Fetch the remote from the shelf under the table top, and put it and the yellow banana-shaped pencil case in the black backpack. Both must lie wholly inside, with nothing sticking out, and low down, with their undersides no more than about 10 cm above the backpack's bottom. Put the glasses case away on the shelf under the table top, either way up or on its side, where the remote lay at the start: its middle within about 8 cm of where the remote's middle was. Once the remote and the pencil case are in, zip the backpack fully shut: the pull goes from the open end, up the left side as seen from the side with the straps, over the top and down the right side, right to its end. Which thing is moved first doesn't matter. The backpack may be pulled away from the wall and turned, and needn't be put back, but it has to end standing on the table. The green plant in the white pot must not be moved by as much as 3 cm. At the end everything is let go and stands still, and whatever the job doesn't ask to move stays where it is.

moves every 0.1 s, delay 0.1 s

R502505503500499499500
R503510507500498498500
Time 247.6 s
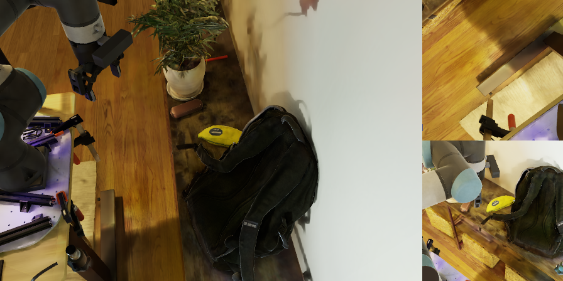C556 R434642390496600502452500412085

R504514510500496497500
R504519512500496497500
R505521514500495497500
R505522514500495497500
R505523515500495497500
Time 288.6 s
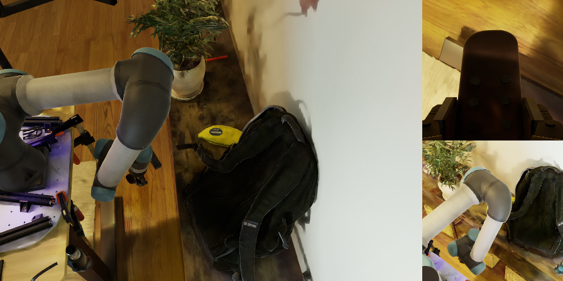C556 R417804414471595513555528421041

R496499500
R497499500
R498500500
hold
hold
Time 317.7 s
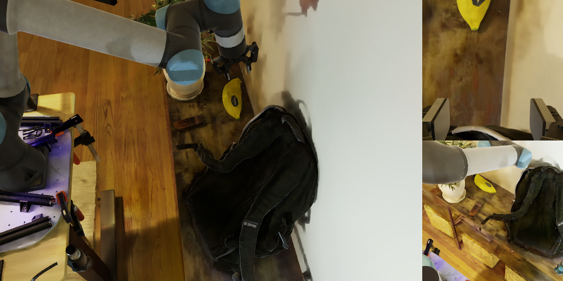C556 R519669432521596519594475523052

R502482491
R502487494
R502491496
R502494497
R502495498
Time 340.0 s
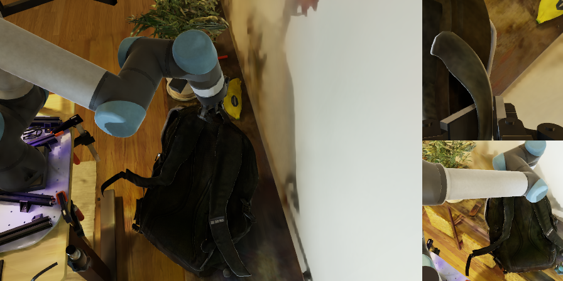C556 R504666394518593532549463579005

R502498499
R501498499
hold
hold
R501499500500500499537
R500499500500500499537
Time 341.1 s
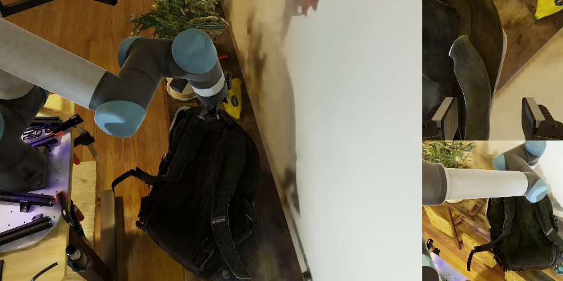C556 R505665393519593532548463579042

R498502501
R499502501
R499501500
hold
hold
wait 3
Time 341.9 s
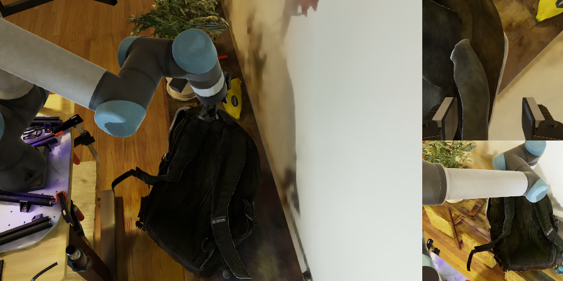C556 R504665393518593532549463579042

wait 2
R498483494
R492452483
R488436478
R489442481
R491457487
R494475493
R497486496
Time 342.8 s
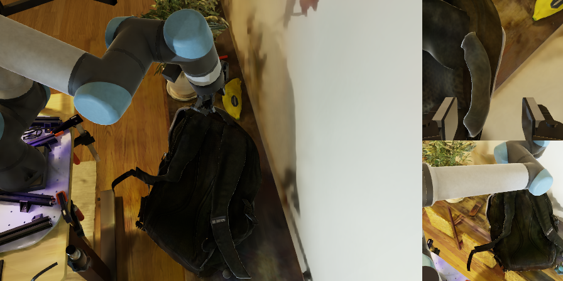C556 R502652389518593531549464579042

R498493498
R499495499
R500497499
hold
hold
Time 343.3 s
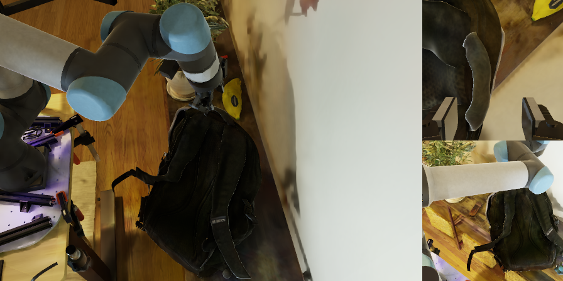C556 R501649388518593531549464579042

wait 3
R497506503498500500500
R489518511494502502500
R475535522488505505500
R458553533481508506500
R442567540474512506500
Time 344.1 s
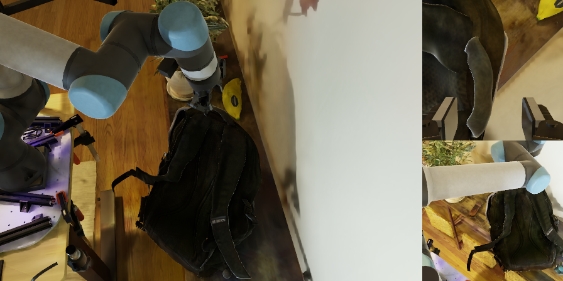C556 R499652390518595527550468580042

R428574543469516503500
R417574540465519498500
R411567534465520492500
R410556526466520487500
R415543517470519483500
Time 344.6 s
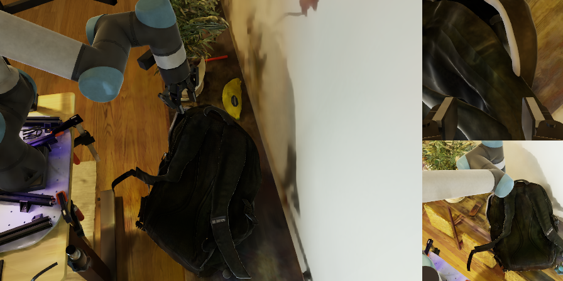C556 R479673402518598493563494577042

R425531510475516482500
R442520504482512485500
R461512501489507489500
R476507500494504494500
R486504500497502497500
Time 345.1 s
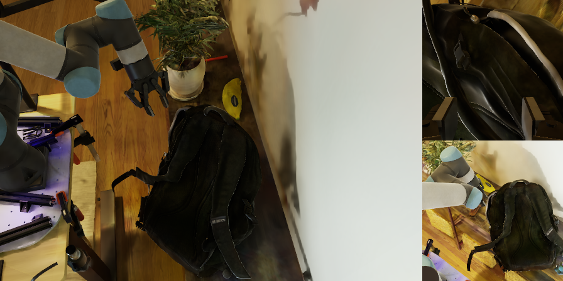C556 R459681406530590467574500567042

R492503500
R495503499
R496503499
R497502499
R498502500
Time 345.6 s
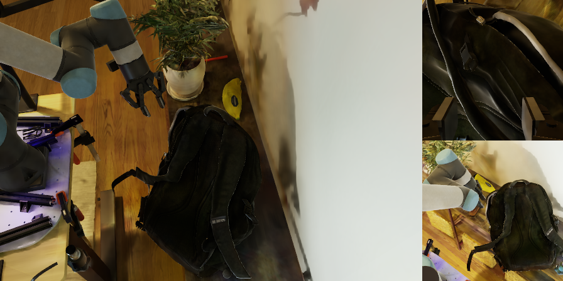C556 R457682406531588465575500566042

hold
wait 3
R503505498499500499500
R506510496498500498500
R508515494497500497500
R509519493496500497500
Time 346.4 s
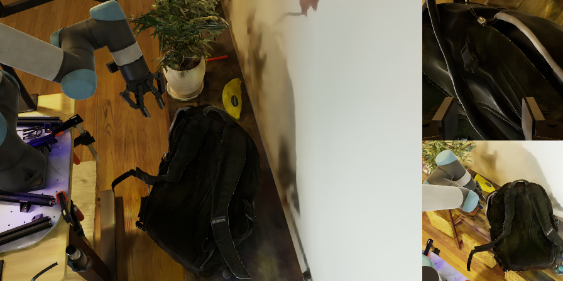C556 R457684405532588464575500566042

R509521492496500497500
R510522492496500497500
R509520492496500497500
R511518495496500497500
R514517498496500498500
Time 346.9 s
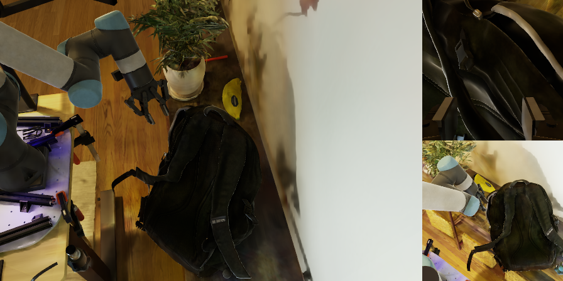C556 R460689403535585461575500566042

R516516501497500498500
R518516503497500498500
R520515504497500497500
R518512504497500497500
R518508507498500498506
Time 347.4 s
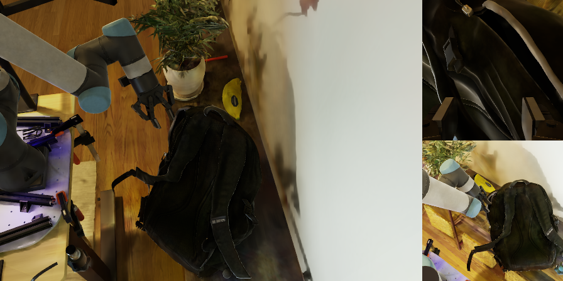C556 R464694403537583458575500566042

R519504510499500499506
R520501513500500499506
R521499515500500500506
R520499516
R520498516
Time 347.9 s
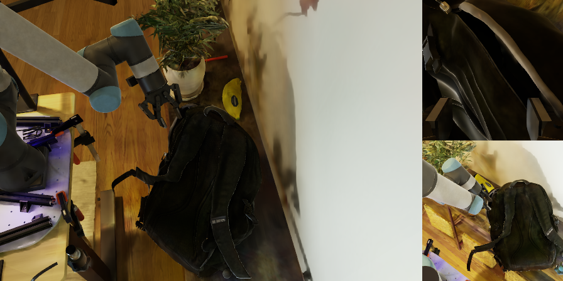C556 R470695407538582457575500566048

R519498515
R515498512
R514499511500500499515
R513499510500500499515
R513499509500500499515
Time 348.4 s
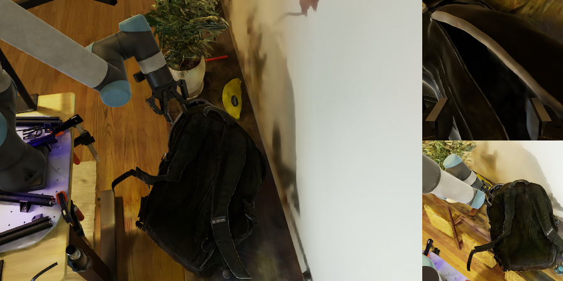C556 R474695410537582457575500566048

R512499509500500500515
R512499508
R511500508
R511500507
R510500506
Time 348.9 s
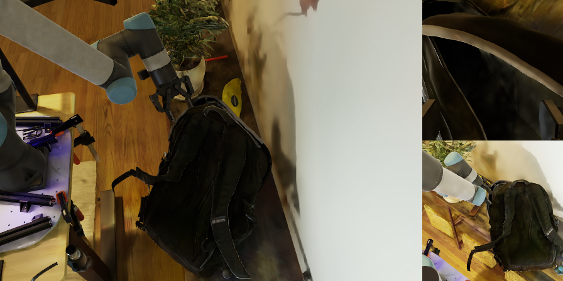C556 R477695413538582457575500566063

R509500506
R508499505
R508499505
R507499505
R507499504
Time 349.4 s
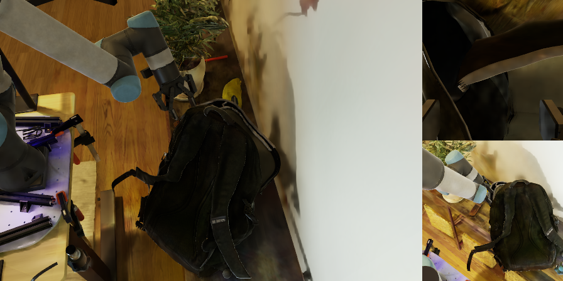C556 R479695414538582457575500566063

R506500504
R506500503
R506500503
R506500503
R506499503
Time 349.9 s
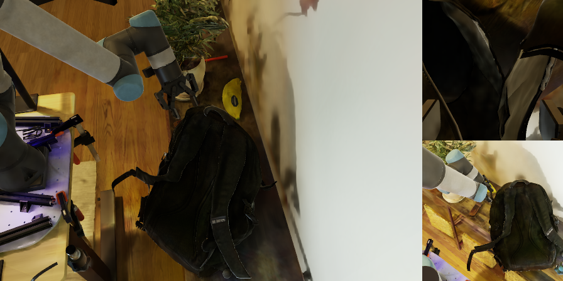C556 R480695415538582457575500566063

R505499503
R505499503
R505499503
R505500504
R506500504
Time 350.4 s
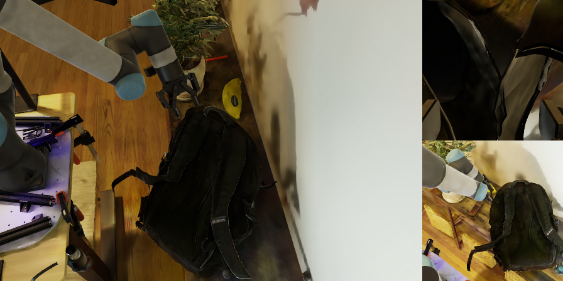C556 R481695416538582457575500566063

R505500503
R504500502
R503499501
R503499501
R502499501
R502500501
hold
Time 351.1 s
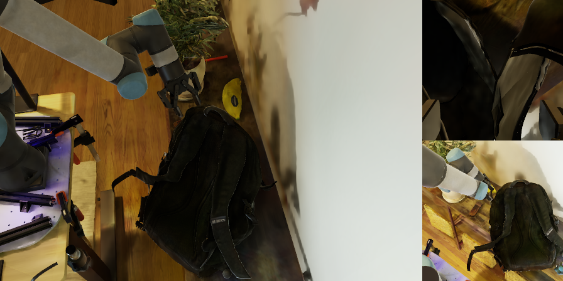C556 R482695416538582457575500566063

hold
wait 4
R499502501502502498500
R497505502505505497500
R496510504509509495500
R493515506512513493500
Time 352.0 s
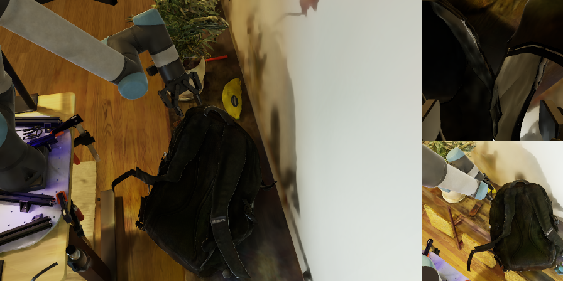C556 R482695417538582458576498565063

R491519508516517491500
R489522509519521490500
R487525511523524489500
R485527513526528488500
R483528514528531488500
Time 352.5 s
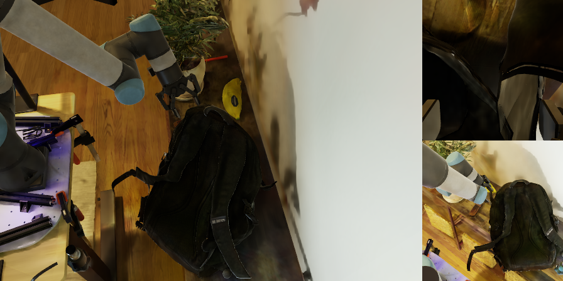C556 R480700420539585465585480548063

R482528516530533488500
R480527517532535488500
R479526518534537489500
R478525518535538490500
R477523519536539491500
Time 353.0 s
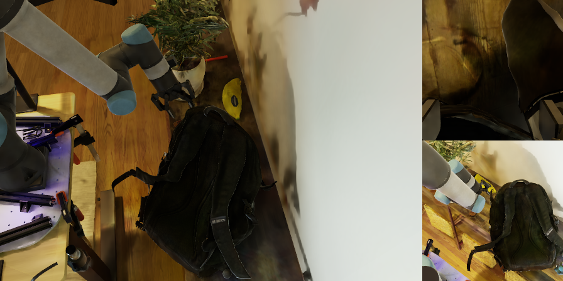C556 R475709426541589480591458502063

R476521519536539493500
R475519520536538494500
R475516520536538496500
R474514520535537497500
R475511519534535499500
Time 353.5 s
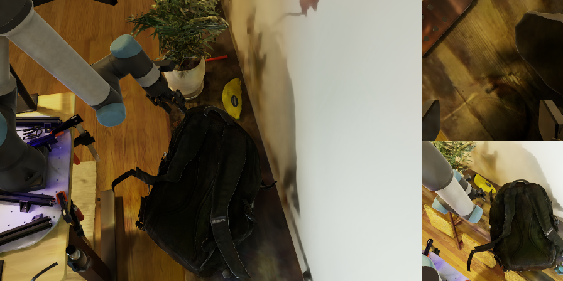C556 R468714432544590497578461451063

R475509518533533500500
R476507517531531501500
R477505515529528502500
R479503514526526503500
R481502512523522503500
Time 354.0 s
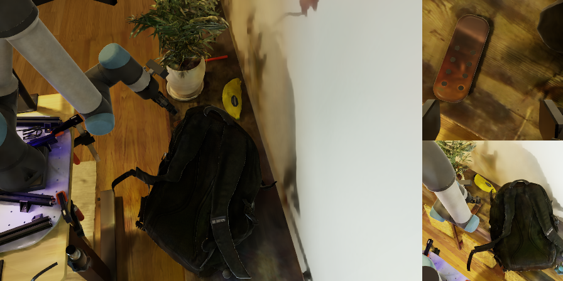C556 R462716437545588512556482419063

R483501510519519503500
R486501508515515503500
R489500505511511502500
R492500503507507502500
R495501501504504501500
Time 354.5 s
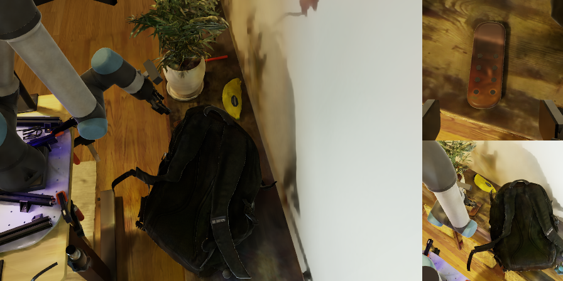C556 R458717440546587519543497410063

R496501500
R497501499
R498501499
R498501499
hold
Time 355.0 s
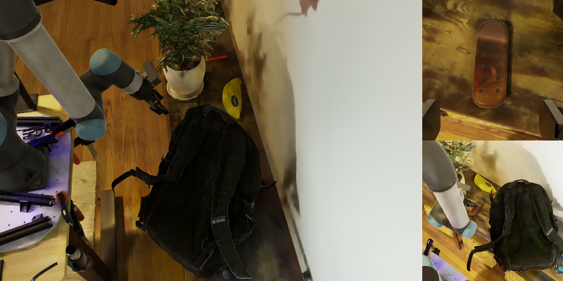C556 R457717440546587520540500408063

hold
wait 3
R504503501
R512511504500500499500
R522525509501501497500
R533540513502502495500
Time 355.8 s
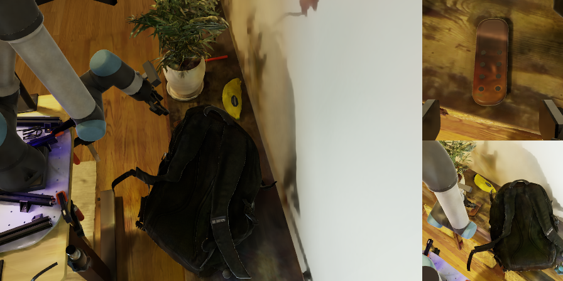C556 R457718440546587520540500408063

R540557516503502493500
R541571518503503491500
R537580517503503491500
R529582515503503491500
R520576512503503492500
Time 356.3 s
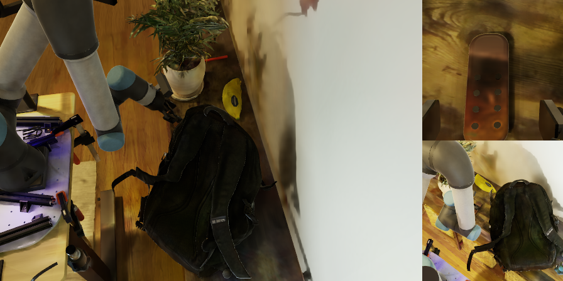C556 R469738445553582521538500407063

R512560509503502494500
R506541506502502496500
R503524504501501497500
R502512502
R502505501
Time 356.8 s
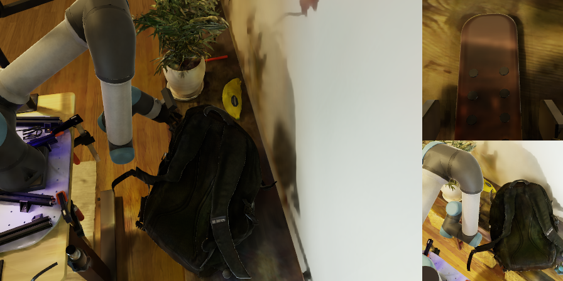C556 R471752447557579522536500407063

R502502501
R502501501
R502500501
hold
hold
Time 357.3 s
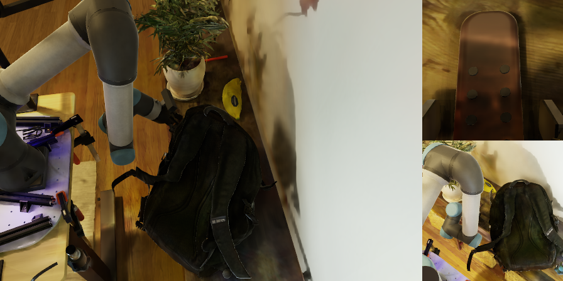C556 R472753447558579522536500407063

hold
hold
hold
R500500500500500500460
R500500500500500500460
R500500500500500500460
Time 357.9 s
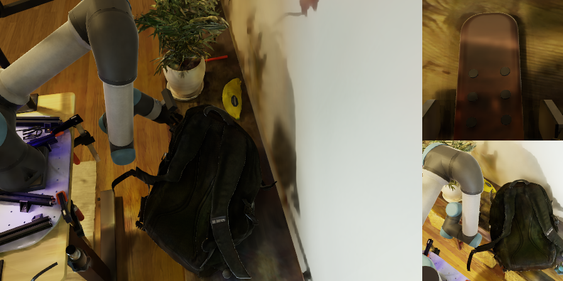C556 R472753447558579522536500407063

hold
R500500500500500500460
R500500500500500500460
R500500500500500500460
R500500500500500500460
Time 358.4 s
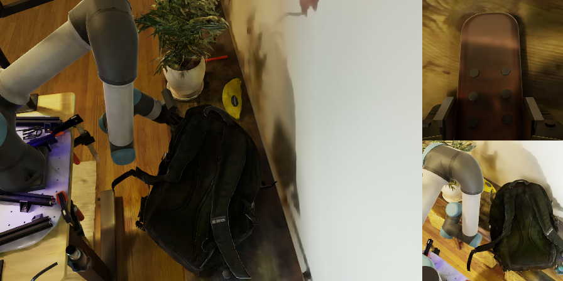C556 R472753447558579522536500407041

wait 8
R501498501
R505492502500501501490
R510484504500502503490
R517472506501504504490
R523459508501505505490
R527446510501507505490
